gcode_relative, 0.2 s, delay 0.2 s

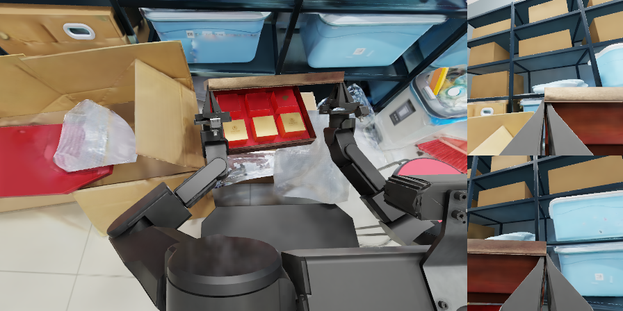R 499 -142 613, 82 10 56, 16 -98 -7, 3. L 445 247 647, 81 8 58, 15 -98 -8, 3. Camera 69 194 1091, 38 -2 -93, -2 -100 2

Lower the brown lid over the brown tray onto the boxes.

T1 G91 G1 X-5.3 Y-0.4 Z-3.3 A0.1 B-1.5 C-0.2 S0.0
T2 G91 G1 X-5.5 Y-0.4 Z-3.8 A0.3 B-1.6 C-0.4 S0.0
